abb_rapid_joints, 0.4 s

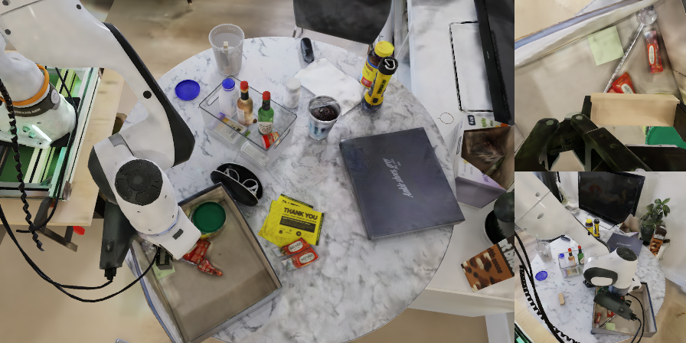R joints -8 24 -34 -125 17 142 -60, 391 -372 151, -10 0 -100, -11 99 1, 74. Camera 602 -595 974, -1 45 -89, 100 2 0
MoveAbsJ [-7.9,23.7,-34.0,-125.3,16.8,141.6,-60.1], vmax, fine, tool0;
g_MoveTo 74.1;

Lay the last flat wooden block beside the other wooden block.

MoveAbsJ [0.2,14.9,-36.8,-137.7,12.7,146.8,-47.2], vmax, fine, tool0;
g_MoveTo 33.9;
